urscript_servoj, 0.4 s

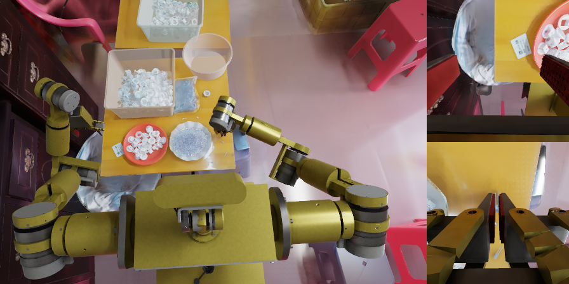R joints -60 105 -152 77 18 -103 -118, 433 -92 32, 5 0 -100, 7 -100 0, 4. L joints -121 -83 107 -116 -25 144 -32, 402 446 182, -3 2 -100, 2 -100 -2, 83. Camera -41 -17 1286, 33 -2 -94, -6 -100 0
servoj([-1.0441, 1.8393, -2.6554, 1.3442, 0.3070, -1.7908, -2.0553]) # right
rq_move(244) # right
servoj([-2.1113, -1.4434, 1.8743, -2.0241, -0.4276, 2.5048, -0.5612]) # left
rq_move(0) # left

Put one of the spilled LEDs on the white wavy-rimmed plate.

servoj([-1.0251, 1.8633, -2.6497, 1.3635, 0.3171, -1.8325, -2.0340]) # right
rq_move(255) # right
servoj([-2.1181, -1.4443, 1.8741, -2.0201, -0.4296, 2.5077, -0.5613]) # left
